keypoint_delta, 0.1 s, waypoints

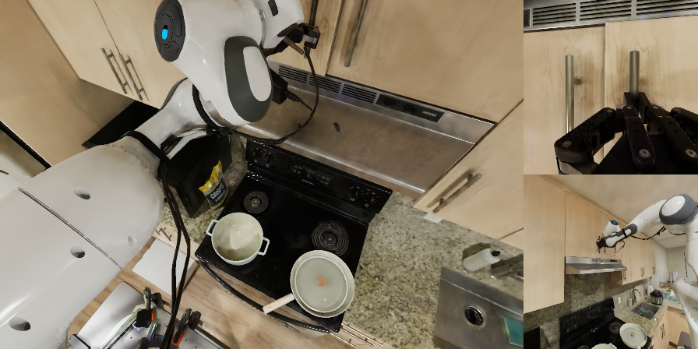R 99 269 556, 61 35 71, -76 1 65, 12. Camera 1279, 0 82 57, 100 0 0

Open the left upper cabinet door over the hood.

R457495456498499502518498488
